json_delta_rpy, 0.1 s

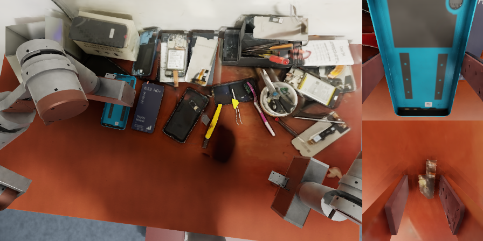R 317 -184 15, 0 0 -100, 93 -37 0, 30. L 509 310 84, 0 1 -100, -11 -99 -1, 76. Camera 399 61 661, 11 9 -99, 9 -99 -8

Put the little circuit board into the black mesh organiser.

{"right": {"position": {"x": -0.1, "y": 0.0, "z": -1.2}}, "left": {"grip": 0.84}}
